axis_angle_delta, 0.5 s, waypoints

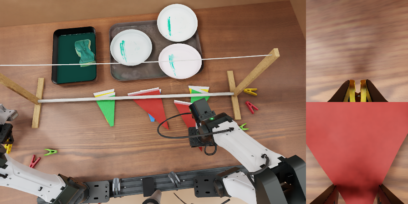R 167 -188 19, -1 1 -100, 2 -100 -1, 37. L 195 533 35, -26 -1 -97, -14 -99 5, 16. Camera 50 -6 853, 32 -2 -95, -5 -100 0

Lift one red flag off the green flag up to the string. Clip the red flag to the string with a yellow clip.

right position: -0.7 0.4 0.5; rotation: -0.02 -0.30 -0.95 1.5; gripper: 2.2
left position: 0.5 1.1 2.0; rotation: 0.91 -0.38 0.14 3.4; gripper: 0.0
